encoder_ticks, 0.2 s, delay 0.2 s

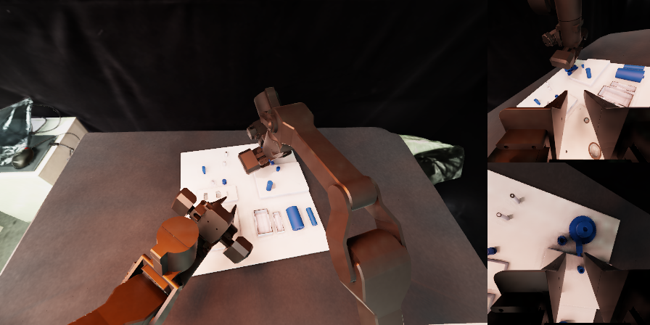R joints 16 141 131 -60 6 -11, 539 -114 62, 35 0 -94, 41 -90 16, 27. L joints -36 94 35 37 -6 18, 367 6 109, 82 -46 -35, -57 -76 -33, 25. Camera 164 -24 556, 59 -2 -81, -2 -100 1
2230,3649,3533,1365,2111,1923,27,1637,3112,2451,2474,1979,2255,25

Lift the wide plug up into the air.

2230,3656,3532,1382,2130,1865,27,1637,3112,2451,2474,1979,2255,26
